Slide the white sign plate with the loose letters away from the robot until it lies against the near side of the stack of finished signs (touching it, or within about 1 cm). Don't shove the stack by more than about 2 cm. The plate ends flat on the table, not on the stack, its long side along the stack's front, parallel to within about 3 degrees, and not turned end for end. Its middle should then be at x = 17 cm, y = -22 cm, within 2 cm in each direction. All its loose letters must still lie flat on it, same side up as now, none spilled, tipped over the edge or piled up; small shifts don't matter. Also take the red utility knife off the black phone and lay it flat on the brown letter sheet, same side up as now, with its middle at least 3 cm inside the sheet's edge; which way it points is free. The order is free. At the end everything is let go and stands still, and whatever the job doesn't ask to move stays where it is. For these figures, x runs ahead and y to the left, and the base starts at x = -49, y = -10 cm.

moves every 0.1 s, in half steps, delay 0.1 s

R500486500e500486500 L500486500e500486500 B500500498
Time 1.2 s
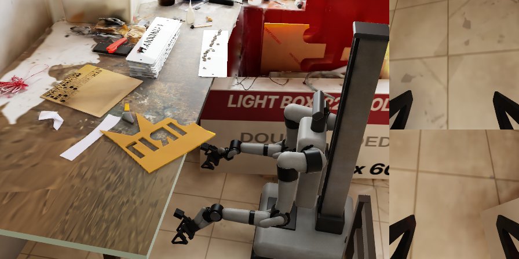C537 R516949772433567532522477595089e626893733 L481946631424566502521522595090e598892617

R503472503e500472500 L502476502e500472500
R503460503e502460500 L502464502e500460500
R501456504e500456500 L502460500e500458500
R500456502e500456500 L502460500e500458500
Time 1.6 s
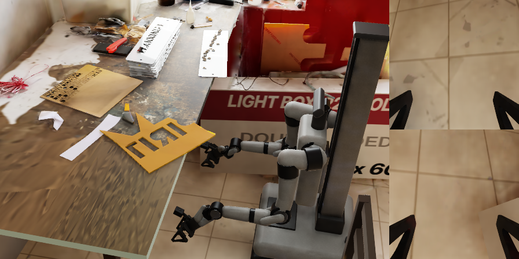C537 R516944772433567532522477595089e626889733 L481940631424566502521522595090e597888617

R500456502e500456500 L502460500e500458500
R500456502e500456500 L502460500e500456500
R503456503e502456500 L502460500e500456500
R503456503e500456500 L502460502e500456500
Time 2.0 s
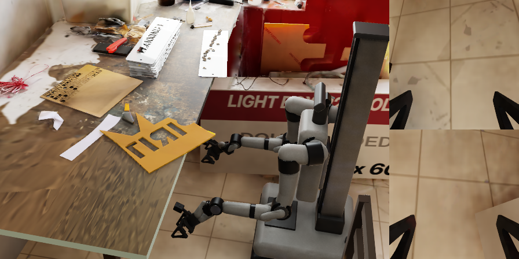C537 R516937772433567532522477595089e626882733 L481933631424566502521522595090e597881617

R500456502e500456500 L502460502e500458500
R500456502e500456502 L502460500e502458500
R500456502e500456500 L502460500e500458500
R503456503e500456500 L502460500e500456500
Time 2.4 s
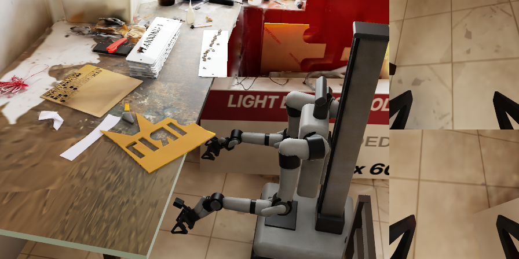C537 R516930772433567532522477595089e626875733 L481926631424566502521522595090e597874617

R503456503e502456500 L502460500e500456500
R501456504e500456500 L502460502e500456500
R500456502e500456502 L502458502e500458500
R500456502e500458500 L502458500e500458500
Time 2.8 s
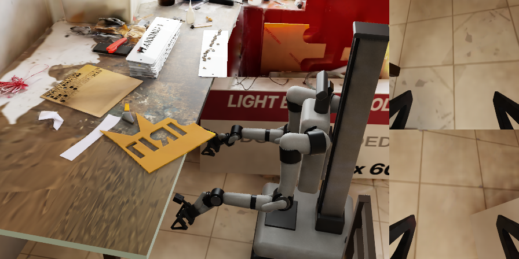C537 R516923772433567532522478595089e626868733 L481919631424566502521522595090e597867617

R503456503e502458500 L502460500e500458500
R500456502e502456500 L500460500e500456500
R500454502e500456500 L502460500e500456500
R501454504e500456502 L502458502e500456500
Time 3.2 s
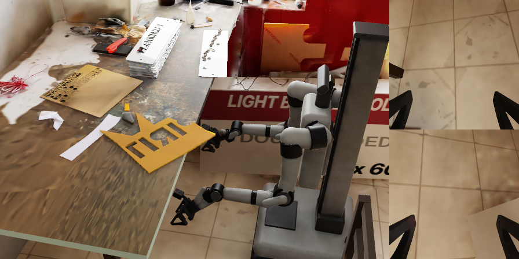C537 R516916772433567532522478595089e626861733 L480912631424565502521522595090e597860617

R500456502e500456502 L502460502e500456500
R501456504e500456500 L502460500e500456500
R502456502e502456500 L502460500e500456500
R501456504e502456500 L502460500e500456500
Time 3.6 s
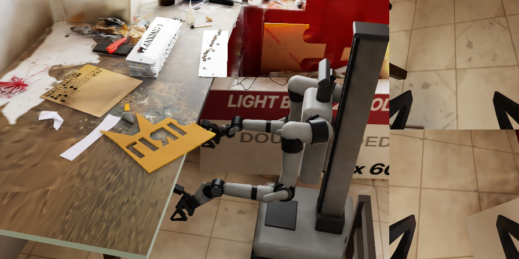C537 R516909772433567532522478595089e626854733 L480905631424565502521522595090e597853617

R501454504e500456502 L502460500e500458500
R500456502e500458500 L502460500e500458500
R501456504e500456500 L502462500e500456500
R501456504e502456502 L502460500e500456500
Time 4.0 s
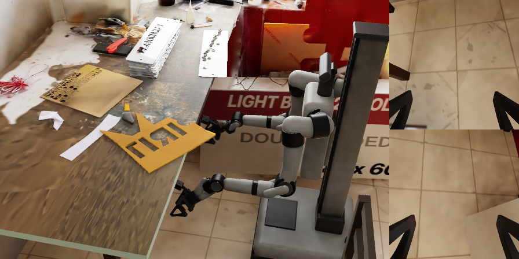C537 R516902772433567532522478595089e626847733 L480898631424565502521522595090e597846617

R500454502e502456500 L502460502e502456500
R501454504e502456500 L504462501e502456500
R501454504e502456500 L504460499e502456500
R500454502e502456500 L502460500e500456500
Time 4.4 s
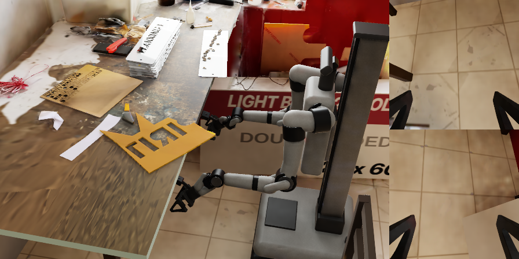C537 R516895772433567532522478595089e626840733 L480891631424565502521522595090e597839617

R500456500e502456500 L502460500e500456500
R500456502e502456500 L502460500e500458500
R501456504e502456502 L502460500e500458500
R500456502e502456502 L502462500e500458500
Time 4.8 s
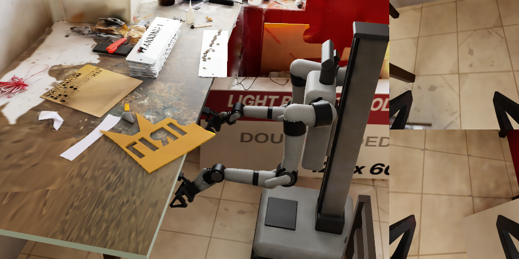C537 R516889772433567532522478595089e626833733 L480884631424565502521522595090e597832617

R501454504e502456500 L502462502e500456500
R500454502e502456500 L502460502e500456500
R501454504e502456502 L504460499e502456500
R501454504e502456502 L504460499e502456500
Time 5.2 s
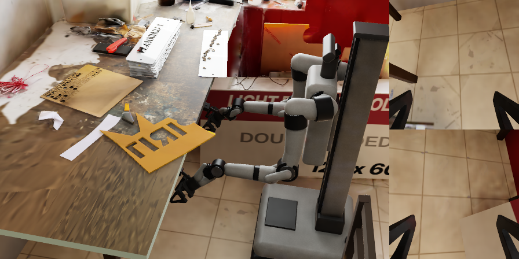C537 R516882772433567532522478595089e626826733 L480877631424565502521522595090e597825617

R501454504e502456500 L502462500e500456500
R501454504e502456500 L502460500e500456500
R500456502e502456502 L502460500e500456500
R500454502e500456502 L502460500e500456500
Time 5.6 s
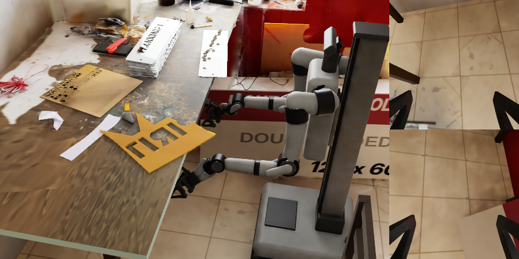C537 R516875772433567532522478595089e626819733 L480870631424565502521522595090e597818617

R501454504e502456502 L502460502e500458502
R500454502e502456500 L502460502e500458502
R500454502e500456500 L502462502e500456500
R501456504e500456502 L502460500e500456500
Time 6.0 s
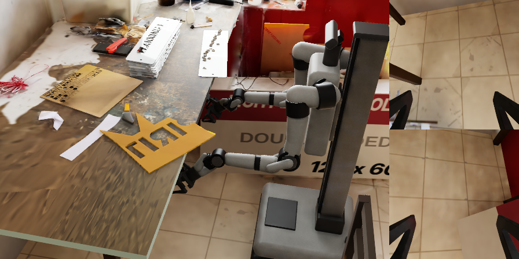C537 R516868772433567532522478595089e626812733 L480863631424565502521522595090e597811617

R501454504e500456502 L502460500e502456500
R501468504e502470500 L504476499e502470500
R500482502e500484500 L504488499e502484500
R503494503e502494502 Le500494500
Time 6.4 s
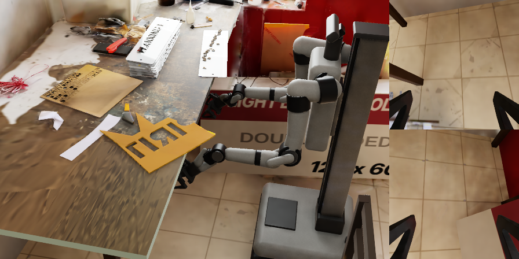C537 R516862772433567532522478595089e626807733 L480858631424565502521522595090e597806617

R501496504e502498502 Le500498500
R501498504e500498500 Le500498500
R501498504
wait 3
R511494475508482490460 L518512496499500496500
R522488450518466480460 L536526494501502494500
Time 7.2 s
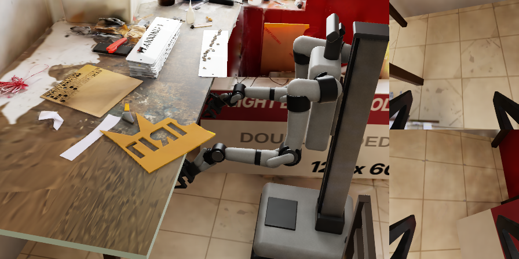C537 R516861771433568530518475595076e627806735 L481858631424565502521522595090e599806616

R530486440523458474460 L557544489502502489500
R536492449523458472460 L571554486501502487500
R536490451523458472474 L575556487501502485500
R533484454523458474489 L575554487501502485500
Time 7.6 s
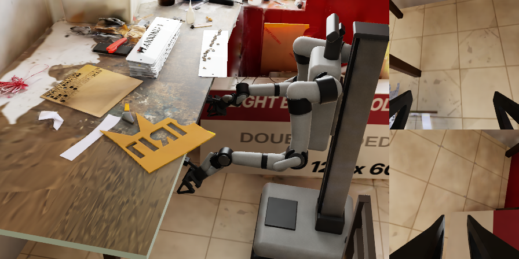C537 R523860757439576521484462591013e632801745 L493866629429570502523520595090e606808614

R528476453523458476500 L573550488501502487500e552512493
R529476457523460474500 L573550488501504487500e554510494
R531476456523460474500 L574550483501502487500
R530472460523458476500 L576550483501502485500
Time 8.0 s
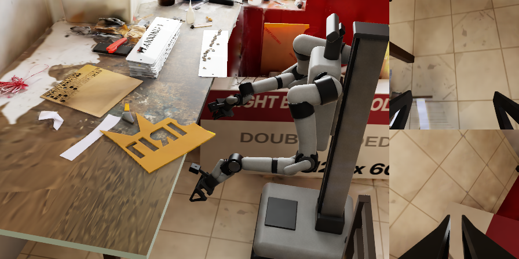C537 R529857745448584515451456575012e631791755 L506876627434575505526517595090e616810612

R533470464523458476500 L574546483501502487500
R534468468523460476500 L575546485501502487500
R538462479524460478500 L575546487501502487500
R543458488524460478500 L575544487501504487500
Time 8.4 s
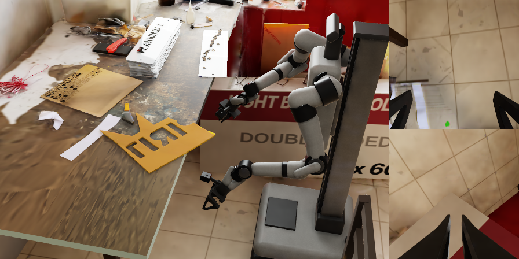C537 R538853735459590513423458548012e626777763 L521885624441581505529515595090e625811610

R540460524525460476500 L573540488502504489500
R532464550523460476500 L573540486502502489500
R518466572524460478500 L575540489504502489500
R518474580526460478500 L575540489504502489500
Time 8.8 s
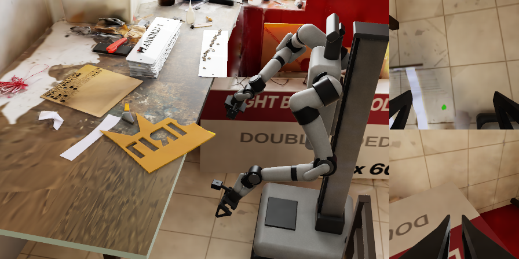C537 R546848741471594517407468517012e623759769 L535893622448585507531512594090e633810607

R519472574522460479500 L575538489501502487500
R520466569519462477500 L575536489501502487500
R524450560492478490500 L575534489502502489500
R529438549464496502500 L575536487502502489500
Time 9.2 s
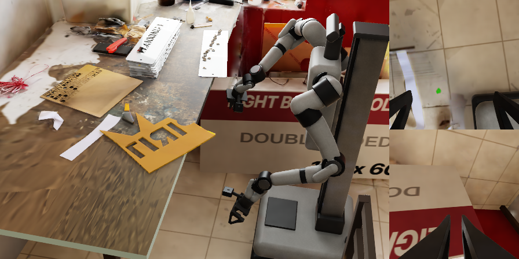C537 R551843751480597516402481490012e628743773 L549901619454589507533509594090e640809606

R532426540453506509500 L577536489504504489500
R536426525452506507500 L577534489504504489500
R534426498448504507500 L583534486501502487500
R529424491448504507500 L586534489501502487500
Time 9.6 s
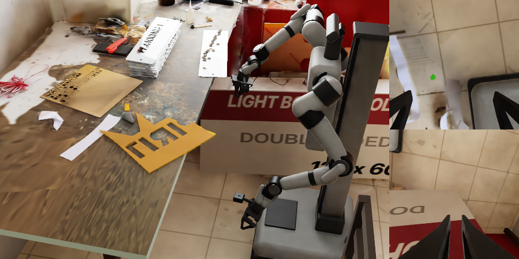C537 R557827753475595480403474501012e641729775 L564907617461592509536506593090e646807603

R526426488450504507500 L579532488501502487500e520482479
R524426487452506507500 L577530487501502487500e515482476
R524426478450506507500 L567524489500502490500
R523428474450504507500 L560520493500500492500
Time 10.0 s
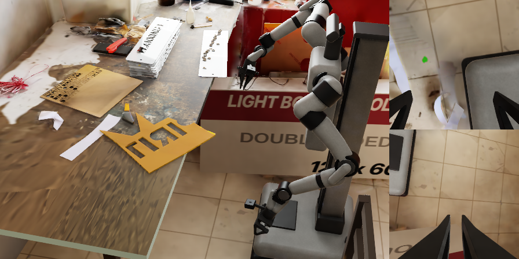C537 R561812748469579448405472514012e647721773 L578913615468594511538502593090e650804601

R523432474452504507500 L554518496501500494500
R522436470452502505500 L548516495501502494500
R515464484472502502500 L528508498e498490482
R510496500493502497500 L512504499e492492483
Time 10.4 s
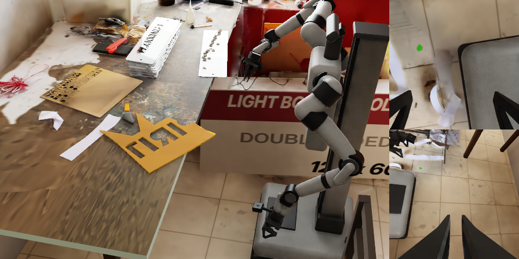C537 R564799743465559427407473523012e650719772 L587916615472595511538500592090e653803600

R505504503
R503502503 L495498497
L498498498
hold
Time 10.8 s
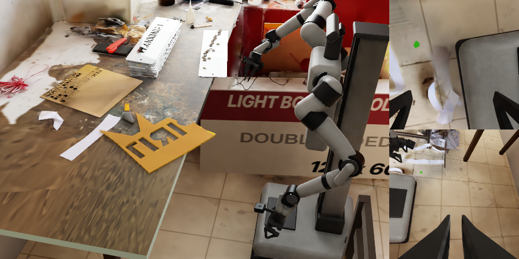C537 R565800743465559427407473523012e650719772 L587916615473596511539500592090e652803598

hold
hold
hold
R502486500e500486500 L500484500e500484500
R502472500e500472500 L500470500e500470500
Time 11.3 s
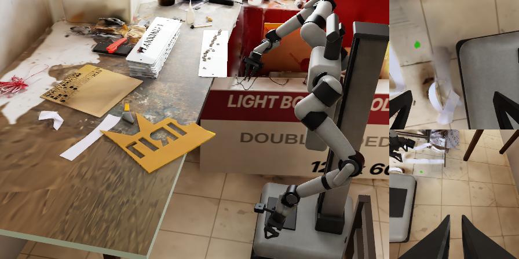C537 R566800743466560428406474523012e650717772 L587916615472595512538500592090e652801598

R498460500e496462501 L498462500e497460505
R498456500e496456501 L503460497e497452507
R494450499e498456500 L502454498e499452504
R491450498e498458500 L495452503e498454502
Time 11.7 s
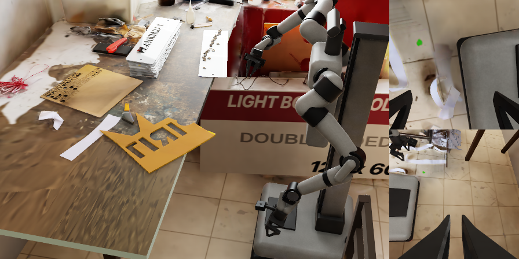C537 R566793743466560428406475523012e651712772 L587909614473596511538500592090e652796598

R498456500e498458500 L497456503e497454505
R502460502e498456500 L507460494e497450505
R494450499e498456498 L502456500e499452504
R487444497499498506500e498458498 L497454505e498454502
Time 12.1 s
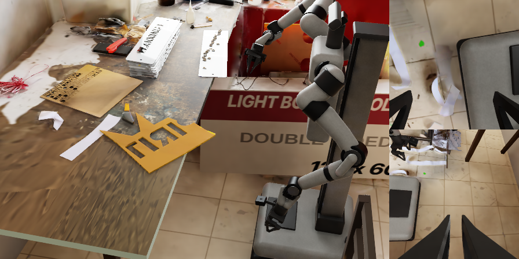C537 R566787743466560428406475523012e651705772 L587902614473596511538500592090e652789598

R491450498e498460500 L499456504e500456502
R491450498e498458500 L500456502e500456502
R497454497e498458500 L498458502e499456504
R504460499e498456500 L505458495e497450507
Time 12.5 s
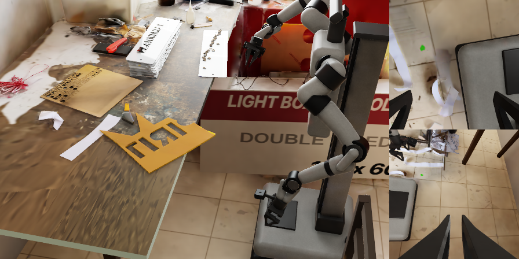C537 R566780743466560428406475523012e651698772 L587895615472595511539500592090e652782598

R496450499e498454498 L502456498e499452504
R487442497e498456498 L495452503e498454502
R495452497e498458498 L498456502e499454504
R502460500e498456498 L505458497e497450505
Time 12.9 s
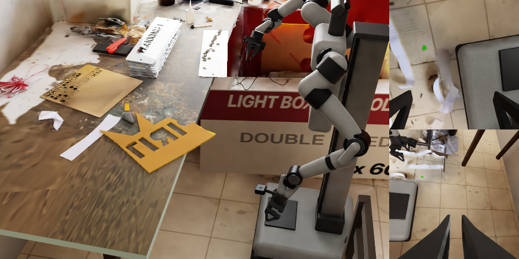C537 R567774744467560428406476523012e650691772 L587888615472595511539500592090e652775598

R491448498e498456498 L502456498e499452504
R485440497e498456498 L497454503e500454502
R491448498e498458498 L497456503e500456502
R493452497e498458500 L500456502e500456502
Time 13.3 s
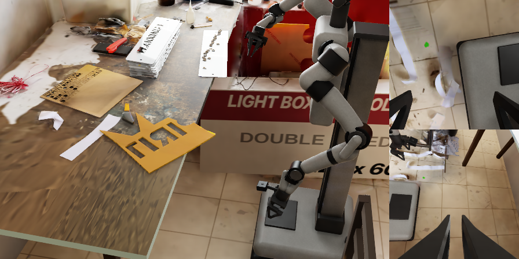C537 R566766744466560428406475523012e651684772 L587881614473596511538501592090e652768598

R491450498e498458500 L500456502e500456502
R493450495e498458500 L500456502e500456502
R496454499e498458500 L498458502e499456504
R502458500e498456500 L505460497e497452505
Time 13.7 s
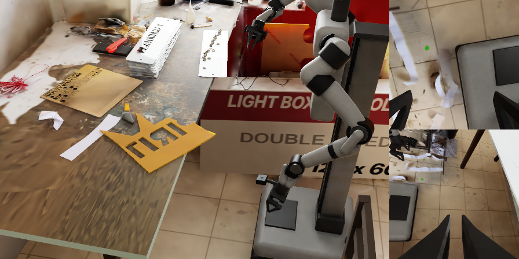C537 R566759743466560428406475523012e651677772 L587874615472595511539500592090e652761598

R496452499e498454498 L502456498e499452504
R489446496e498456498 L495452503e500454502
R491448498e498458500 L498454502e500456502
R496454499e498458500 L499458504e499456504
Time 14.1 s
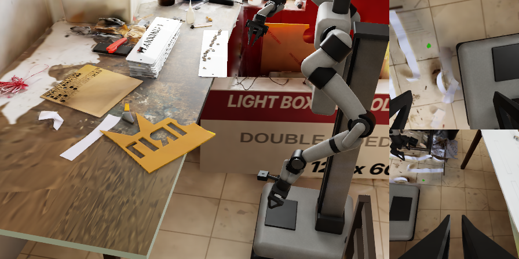C537 R565751743466560428406473522012e651670772 L586866616471595512539500592090e652754598

R502458498e498456500 L505460495e497452505
R494450499e498456498 L502454500e499452504
R489446498e498456498 L495452503e498454502
R491454498e498462498 L497458503e500460502
